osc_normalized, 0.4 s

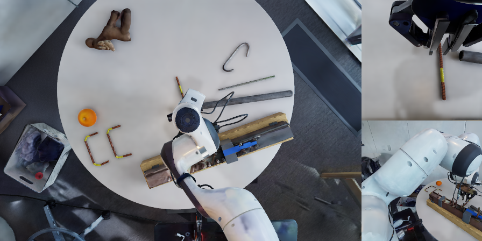R 656 228 48, -3 2 -100, 32 -95 -3, 27. Camera 757 231 1100, -13 1 -99, 1 -100 -1

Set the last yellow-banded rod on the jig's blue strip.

[-0.043, -0.035, -0.115, 0.003, 0.003, 0.001, 0.40]
